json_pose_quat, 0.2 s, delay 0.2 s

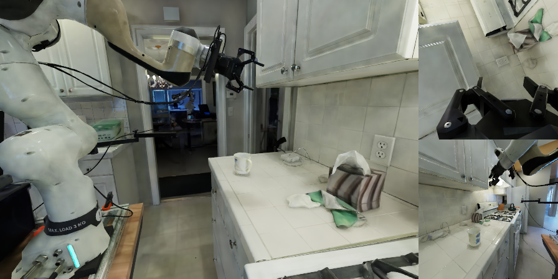R 617 60 457, 81 -43 -40, -23 39 -89, 83. Camera 286 -521 382, 23 95 -22, 97 -24 -4
{"arm": {"position": [0.617, 0.060, 0.457], "rotation": [0.340, -0.342, 0.762, -0.432], "gripper": 0.083}}

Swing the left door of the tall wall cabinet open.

{"arm": {"position": [0.682, 0.125, 0.489], "rotation": [0.429, -0.428, 0.626, -0.491], "gripper": 0.071}}
